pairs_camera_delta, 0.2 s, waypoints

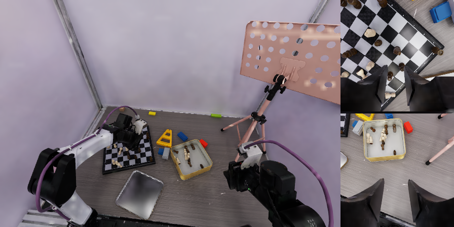R 226 213 575, -23 -23 94, 96 -18 19, 45. L -190 175 848, 32 29 90, 80 44 -42, 30. Camera 828, 3 -71 -71

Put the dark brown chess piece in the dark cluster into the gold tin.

R: position x=+1 y=+9 z=+3 rotation rx=-2.2 ry=+0.4 rz=+0.5 grip=+1 | L: position x=+1 y=-1 z=+0 rotation rx=+0.0 ry=+0.3 rz=-0.2 grip=-1
